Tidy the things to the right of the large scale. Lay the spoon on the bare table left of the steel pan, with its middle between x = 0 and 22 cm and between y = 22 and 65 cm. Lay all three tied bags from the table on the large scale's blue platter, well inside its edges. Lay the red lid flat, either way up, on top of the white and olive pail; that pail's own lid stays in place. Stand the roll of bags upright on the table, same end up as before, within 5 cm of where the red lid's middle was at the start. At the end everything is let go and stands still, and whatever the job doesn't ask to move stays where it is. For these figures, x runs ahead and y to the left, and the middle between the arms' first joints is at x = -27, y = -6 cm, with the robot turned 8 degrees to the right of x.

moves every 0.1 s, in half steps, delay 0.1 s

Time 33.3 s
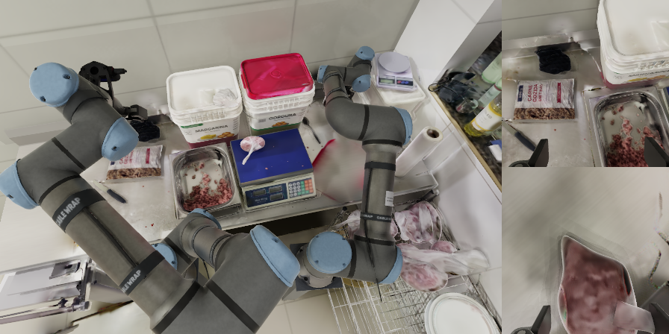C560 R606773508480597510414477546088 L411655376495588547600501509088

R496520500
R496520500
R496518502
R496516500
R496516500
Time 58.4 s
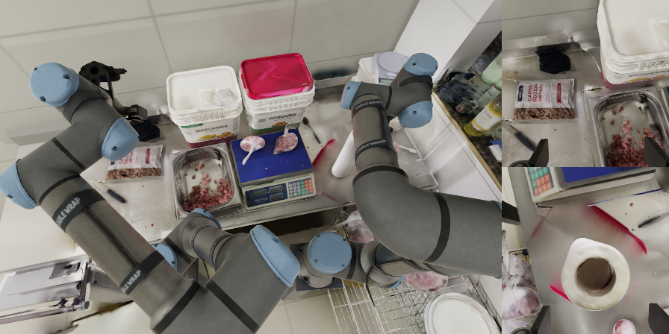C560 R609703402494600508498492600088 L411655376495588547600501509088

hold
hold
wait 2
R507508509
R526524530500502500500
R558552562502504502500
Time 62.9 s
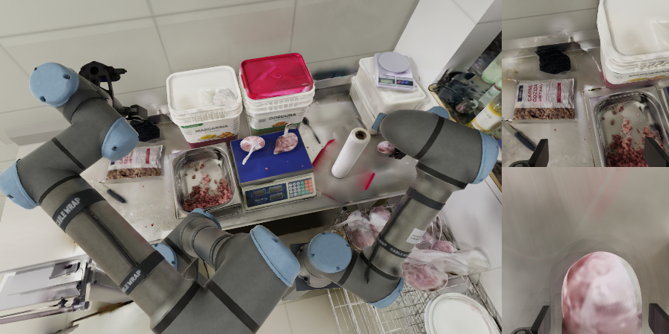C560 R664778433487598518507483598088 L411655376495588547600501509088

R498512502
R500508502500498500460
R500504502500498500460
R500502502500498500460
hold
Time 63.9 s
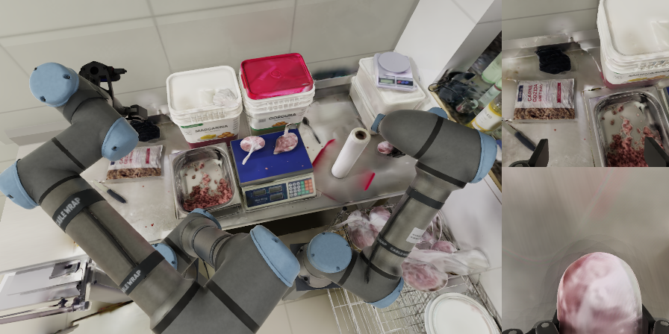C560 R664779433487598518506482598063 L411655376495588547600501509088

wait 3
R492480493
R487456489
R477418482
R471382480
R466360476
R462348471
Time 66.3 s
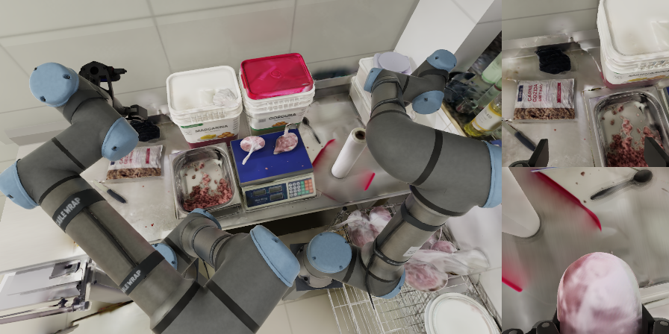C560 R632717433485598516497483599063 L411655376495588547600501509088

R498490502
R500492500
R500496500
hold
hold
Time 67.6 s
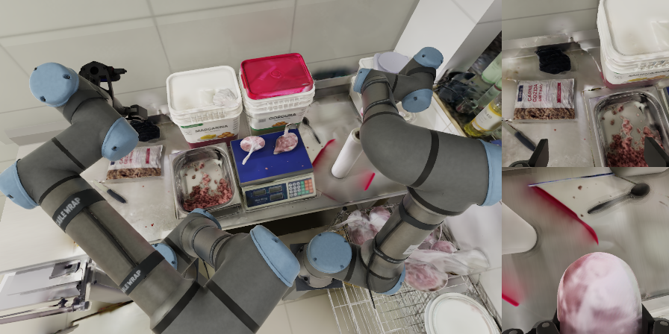C560 R616718435486598516496484599063 L411655376495588547600501509088

R242542487498496498490
R212550461498496498490
R266542463
R238550435500496498490
R309538445
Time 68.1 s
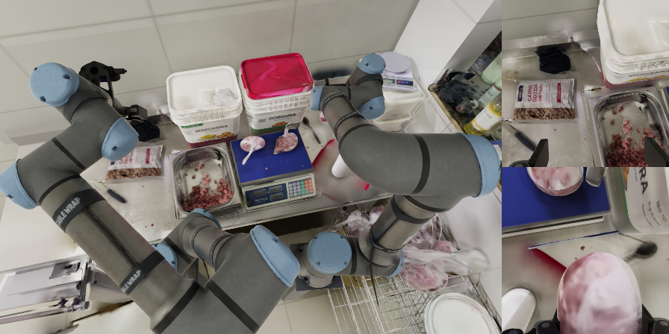C560 R576724432486598515494484599063 L411655376495588547600501509088

R283546418500496500490
R267552388500496500490
R312544403
R309548381502496500490
R322550370
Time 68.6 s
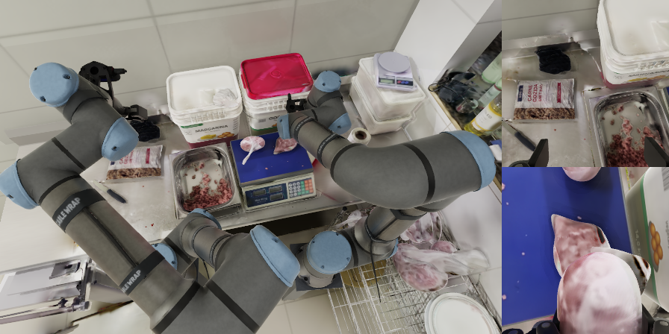C560 R544731419486598515492484598063 L411655376495588547600501509088

R335550363502496502490
R358546368
R397536395
R435524428
R463516457
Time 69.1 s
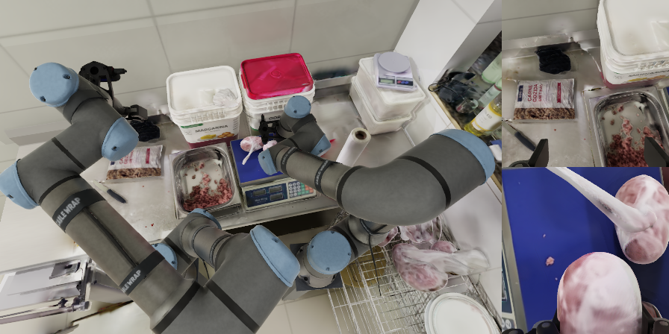C560 R523737401485598515491483598063 L411655376495588547600501509088

R481508477
R493506489
R498504494
R500502498
hold
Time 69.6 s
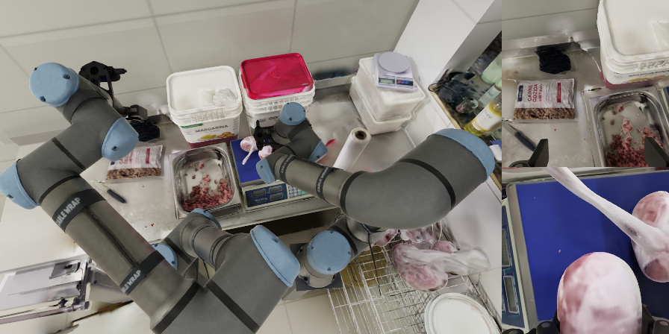C560 R520738399485598515491483598063 L411655376495588547600501509088

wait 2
R500512500
R500524500
R500536500
R500538500
R500542500
R500544500
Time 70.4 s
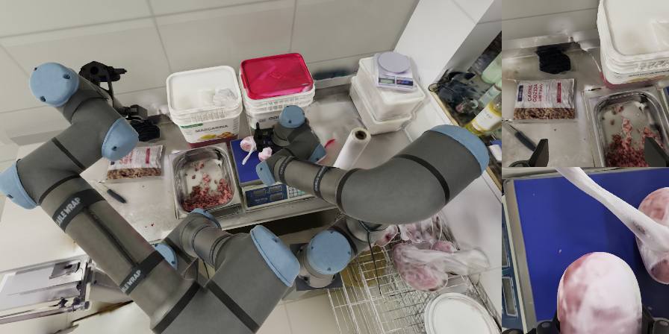C560 R520742399485598515491483598063 L411655376495588547600501509088

R500546500
R500542500
R500536500
R500528500
R500520500
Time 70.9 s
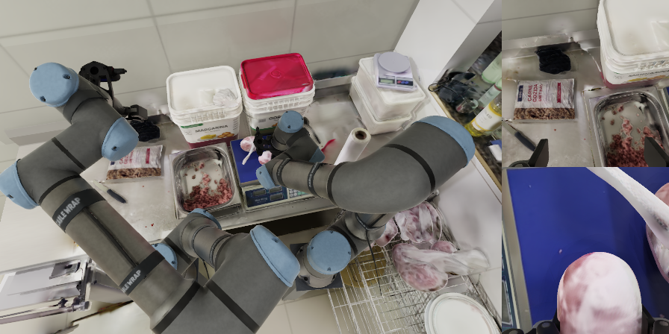C560 R520748399485598515491483598063 L411655376495588547600501509088

R500514500
R500510500500498500526
R500506500500498500526
R500504500500498500526
R500504500500500500526
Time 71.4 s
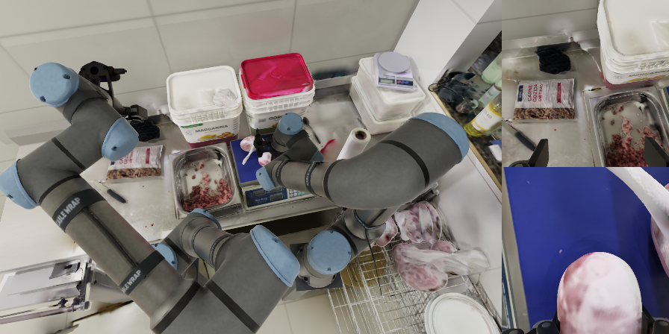C560 R520750399485598515490483598065 L411655376495588547600501509088

R500502500500500500523
R500502500500500500506
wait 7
R504480496
R506462494
R511434489
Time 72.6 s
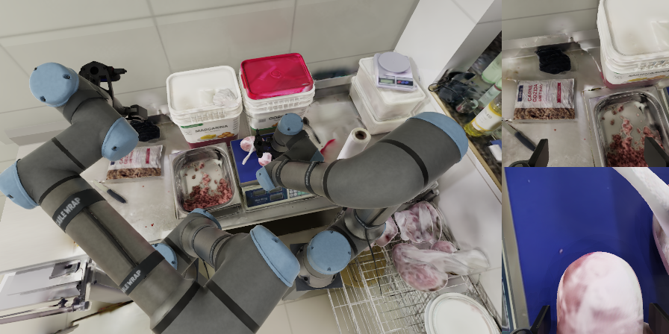C560 R521749398485598515490483598088 L411655376495588547600501509088

R513412489
R542402509496516504483
R570400529492532505483
R597400548487548509466
R614402562485558511466
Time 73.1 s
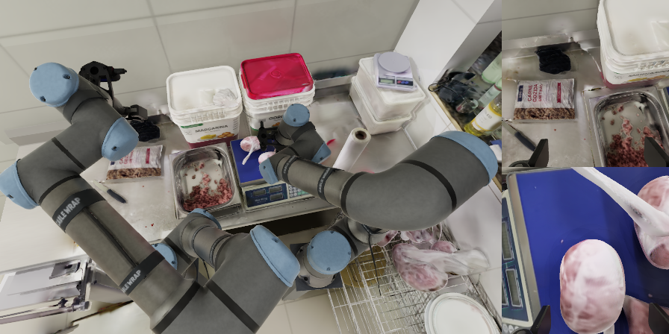C560 R527736399485598514498485599075 L411655376495588547600501509088

R624402568483562511462
R628402571483564511465
R630402573483566511478
R631402573481566511482
R631404573481566511495
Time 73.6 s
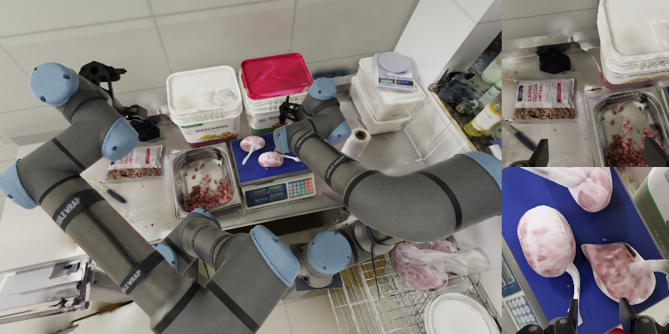C560 R545722410483598511531495595036 L411655376495588547600501509088

R631404575481566511500
R631404575481566511500
R633404575481566511500
R633404573481566511500
R633404573481566511500
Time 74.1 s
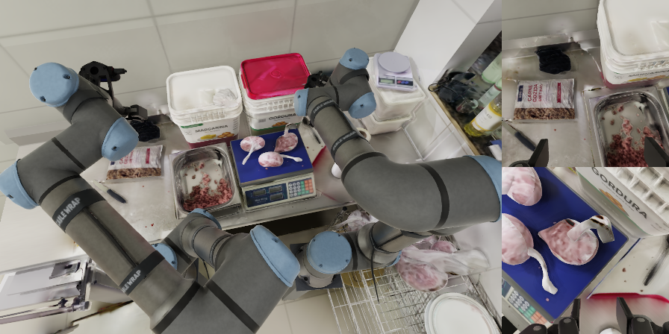C560 R565708421481598507561506579036 L411655376495588547600501509088

R631404573481566511500
R631404573481566511500
R600428557487552509500
R570450539492536505500
R541472521496520504500
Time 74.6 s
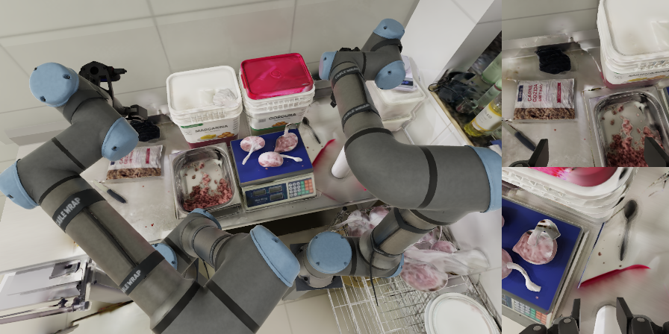C560 R583695431478597505582516555036 L411655376495588547600501509088

R519486511498510502500
R510492505
R504496502
hold
hold
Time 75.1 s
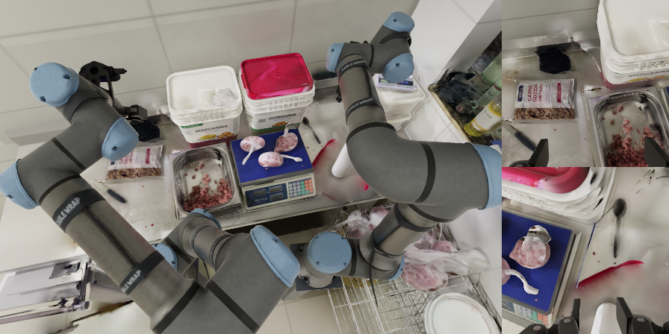C560 R585693433477597505585517551036 L411655376495588547600501509088

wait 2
L518476503
L536452508
L557420514
L575396517
L587378520
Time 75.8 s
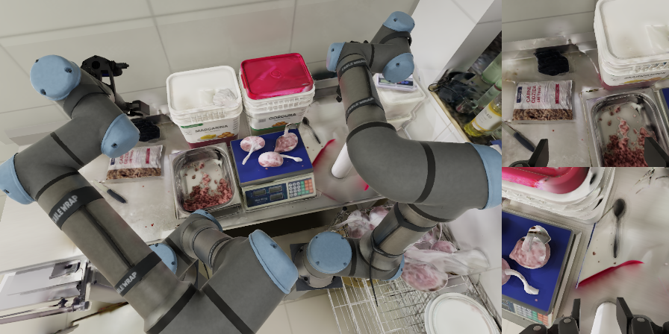C560 R585693433477597505584517551036 L415649377495588547600501509088

L595368520
L591374520
L587382520
L563414514
L542442509
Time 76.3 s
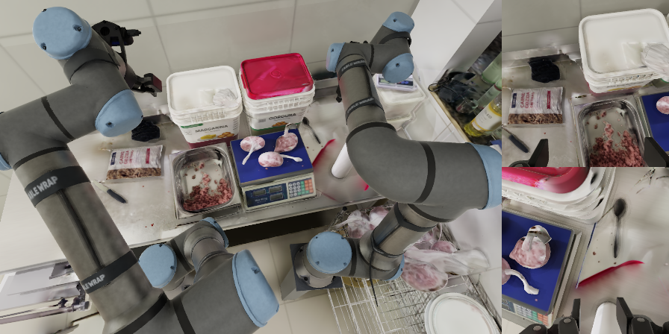C560 R585693432477597505584517551036 L429631380495588547600501509088

L524468506
L512484503
L506492500
L502496500
hold
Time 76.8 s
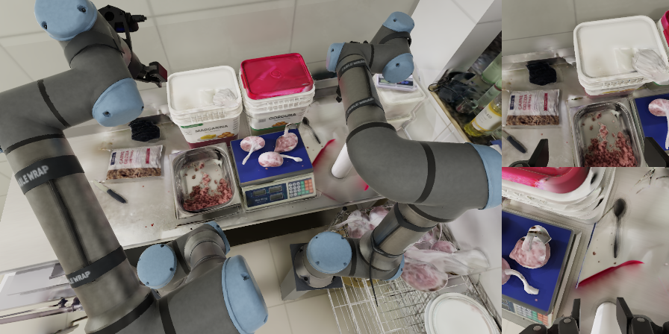C560 R585693432477597505584517551036 L432627380495588547600501509088

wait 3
R499516512
R499564544498504500500
R496634584498508502500
R492714620496512502500
R491692602496510502500
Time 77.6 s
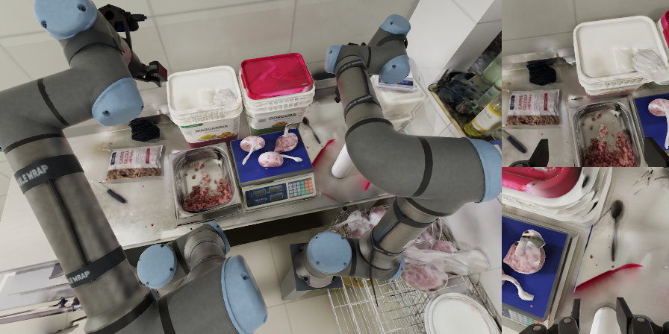C560 R585702439477597505585517549036 L432626380495588547600501509088

R487742607496512502500
R489686575498508502500
R485728575496510502500
R482752567496512502500
R485708549496510502500
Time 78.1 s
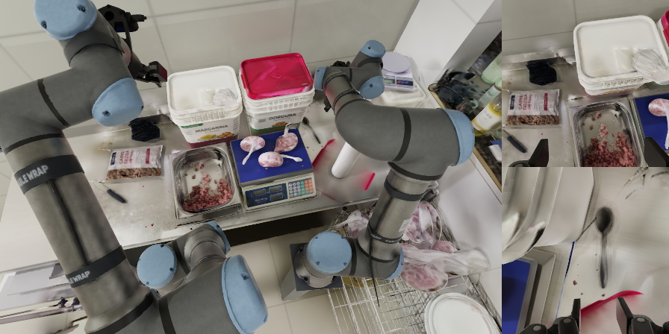C560 R584735453477597505588519544036 L432627380495588547600501509088

R483706539498510502500
R486666523498508502500
R489618513
R494576506
R496544502
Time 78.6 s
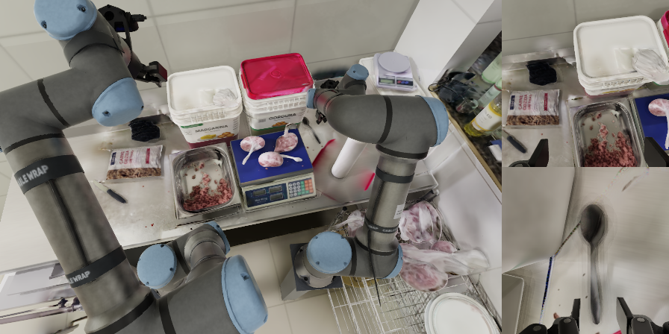C560 R582760458476597505590520539036 L432627380495588547600501509088

R496524500
R498514500
R498508498
R498504498
hold
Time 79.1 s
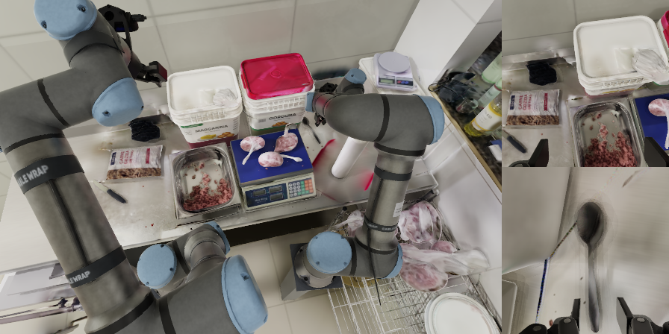C560 R582763459476597505590520539036 L432627380495588547600501509088

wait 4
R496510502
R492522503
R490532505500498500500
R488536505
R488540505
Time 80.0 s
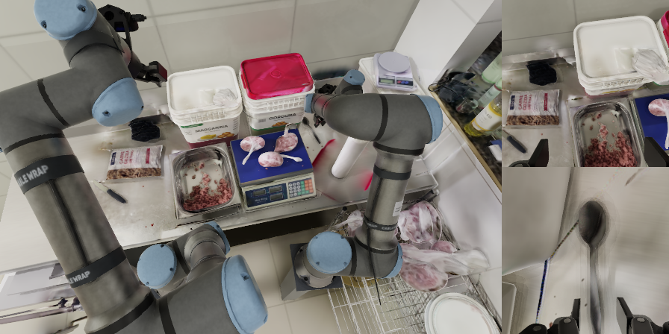C560 R581766459476597505590520539036 L432627380495588547600501509088

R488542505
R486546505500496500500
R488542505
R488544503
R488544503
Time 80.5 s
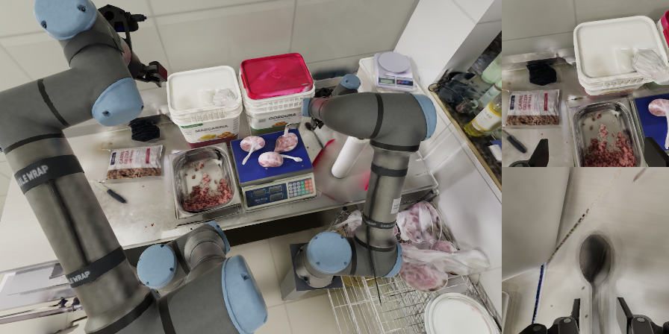C560 R579772459476597504589520541036 L432627380495588547600501509088

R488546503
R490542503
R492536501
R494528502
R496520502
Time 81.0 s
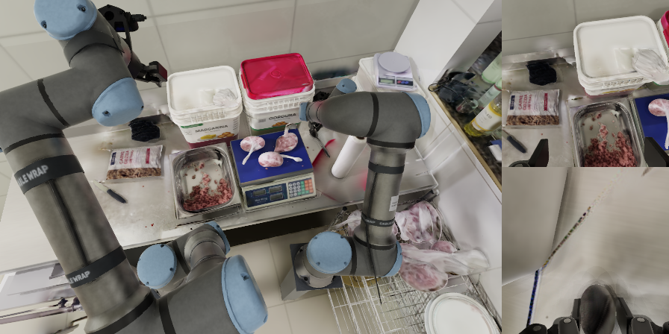C560 R577778460476597504589520541036 L432627380495588547600501509088

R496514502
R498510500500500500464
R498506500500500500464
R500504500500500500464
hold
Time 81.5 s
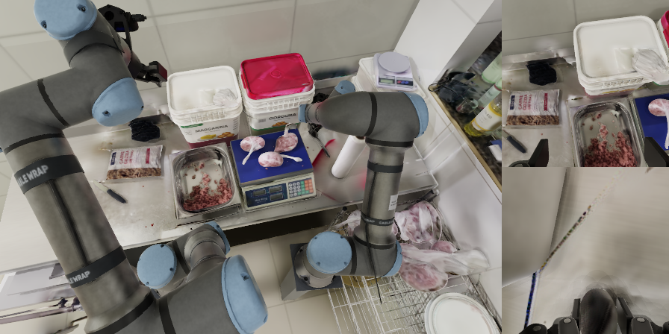C560 R577779460476597504589520541023 L432627380495588547600501509088

R500502500500500500478
R500502500500500500493
R500502500500500500493
R500502500500500500493
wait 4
R514474493
R527446488
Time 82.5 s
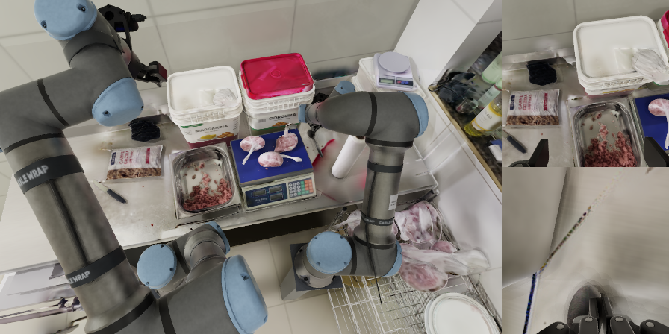C560 R576779460476597504589520541008 L432627380495588547600501509088

R548406477
R564372474
R548358441
R526352412
R504354384500498500494
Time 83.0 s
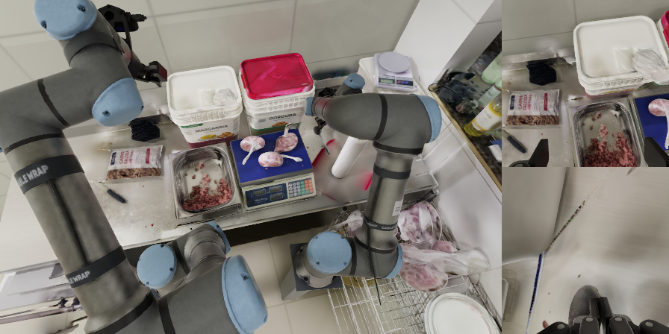C560 R583764455476597504589521541007 L432627380495588547600501509088

R494390403
R487392395
R483390389500496500494
R478380374
R483404399
